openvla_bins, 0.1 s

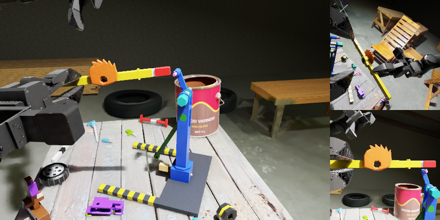R -184 -59 516, 26 -40 88, 12 92 39, 16. L -182 -219 580, 30 79 -53, -69 57 46, 64. Camera 467, 0 -91 -41

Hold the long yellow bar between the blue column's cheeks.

138 139 113 130 142 141 0 128 128 128 128 128 128 176
